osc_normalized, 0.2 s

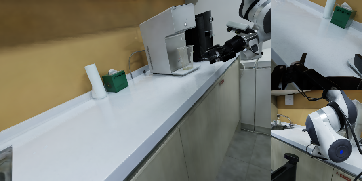R 470 -266 93, 74 63 -24, 67 -70 22, 83. Camera 193 442 254, 74 -59 -31, -67 -70 -26

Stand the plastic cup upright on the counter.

[0.110, -0.237, -0.030, 0.127, -0.017, -0.279, -1.00]
